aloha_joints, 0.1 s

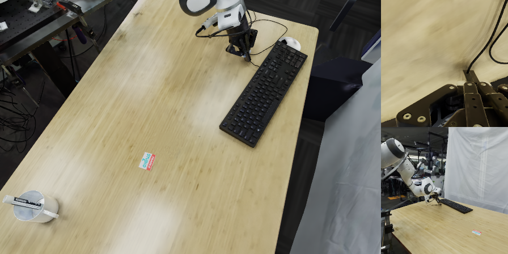R joints 55 89 -27 -59 21 169 53, 658 465 20, 49 10 -86, 19 96 22, 2. Camera 911 -143 705, -29 34 -90, 75 66 1
[0.958, 1.553, -0.467, -1.022, 0.369, 2.956, 0.925, 0.02]

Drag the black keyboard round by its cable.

[0.954, 1.462, -0.374, -1.107, 0.360, 2.934, 0.819, 0.00]
